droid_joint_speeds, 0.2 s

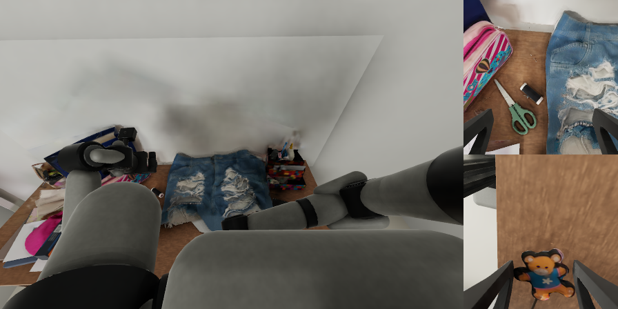R joints -32 12 -98 -107 2 86 -28, 204 32 39, -9 -10 -99, 97 20 -11, 53. L joints 17 31 41 -140 64 90 20, 433 375 236, 58 8 -81, 13 -99 -1, 89. Torso joints 704. Base. Camera 62 60 674, 69 0 -72, 0 -100 -1

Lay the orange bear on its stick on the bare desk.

[0.00, -0.10, -0.05, 0.21, 0.43, -0.15, 0.39, 0.88, 0.00, 0.00, 0.00, 0.00, 0.00, 0.00, 0.00, 0.01, 0.000, 0.000, 0.000, 0.00]
